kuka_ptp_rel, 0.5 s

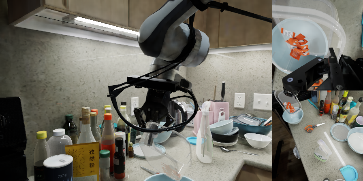R joints 47 25 -38 -99 34 117 52, 626 218 215, -3 25 -97, 82 56 12, 7. Camera 180 486 409, 89 -45 -9, -45 -89 0

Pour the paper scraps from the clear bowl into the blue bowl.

PTP_REL {A1 -4.64, A2 -0.61, A3 1.84, A4 -1.45, A5 11.10, A6 -1.74, A7 -5.30}
GRIP(0.0)
